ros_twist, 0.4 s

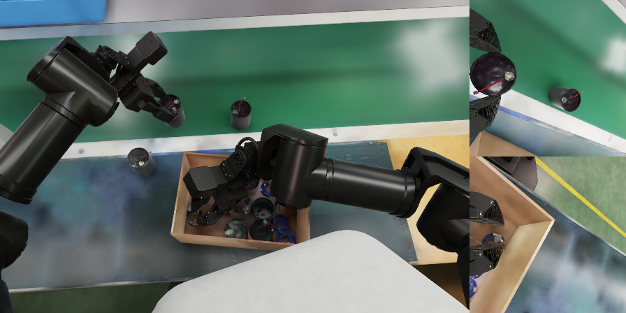R 307 108 104, -24 55 -80, 92 39 -1, 23. L 591 167 147, 20 -43 -88, -90 -44 1, 58. Camera 148 28 861, 38 -2 -93, -7 -100 0

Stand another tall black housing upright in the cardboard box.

right_twist: {linear: {x: 0.000, y: 0.000, z: 0.059}, angular: {x: 0.00, y: 0.00, z: 0.00}}
right_gripper: {position: 0.022}
left_twist: {linear: {x: -0.031, y: -0.010, z: 0.049}, angular: {x: -0.01, y: 0.00, z: -0.13}}
left_gripper: {position: 0.051}
